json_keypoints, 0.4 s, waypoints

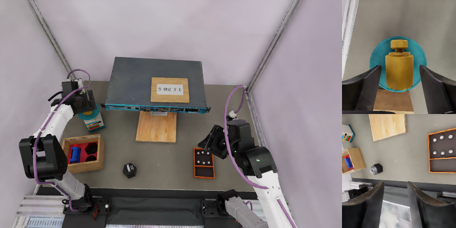R 186 -194 279, 61 36 -71, -14 -83 -55, 42. L 437 377 162, 66 14 -74, 28 -96 6, 70. Camera -140 -46 964, 57 -1 -82, 2 -100 3
{"right": {"points": [112.7, -237.9, 363.3, 190.2, -168.9, 295.5, 181.4, -220.1, 261.7]}, "left": {"points": [357.7, 359.5, 251.1, 449.0, 333.7, 164.9, 424.3, 419.8, 159.7]}}

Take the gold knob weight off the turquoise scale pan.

{"right": {"points": [112.3, -237.8, 362.8, 189.3, -168.3, 294.9, 180.8, -219.8, 261.0]}, "left": {"points": [342.5, 376.8, 274.1, 440.8, 342.1, 199.5, 415.4, 426.5, 181.2]}}
